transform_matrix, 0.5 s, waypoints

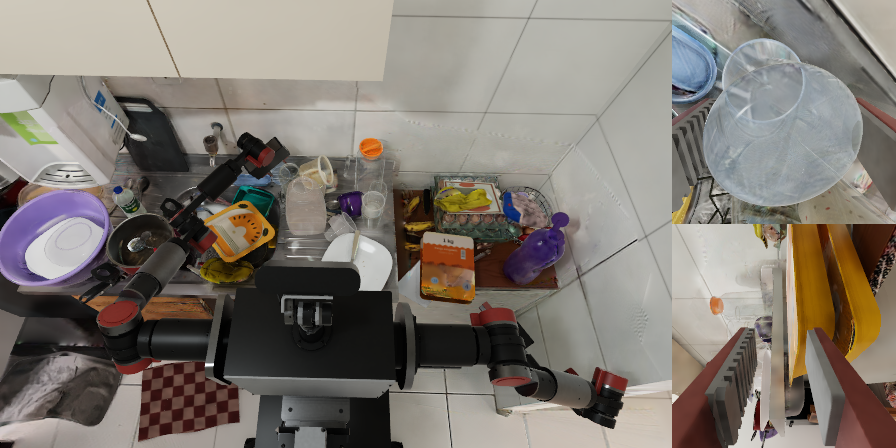R 212 -526 87, 85 52 -1, -1 1 -100, 24. L 675 178 200, 38 -16 -91, 53 -77 36, 58. Camera -166 -41 1321, 48 0 -88, 2 -100 1
right matrix: 0.520 -0.012 0.854 0.212 -0.854 0.006 0.520 -0.526 -0.011 -1.000 -0.007 0.087; gripper: 0.024
left matrix: 0.761 0.528 0.376 0.675 0.615 -0.772 -0.162 0.178 0.205 0.355 -0.912 0.200; gripper: 0.058

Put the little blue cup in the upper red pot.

right matrix: 0.520 -0.012 0.854 0.212 -0.854 0.007 0.521 -0.526 -0.012 -1.000 -0.007 0.086; gripper: 0.023
left matrix: 0.761 0.529 0.375 0.674 0.616 -0.770 -0.164 0.183 0.201 0.356 -0.912 0.227; gripper: 0.053
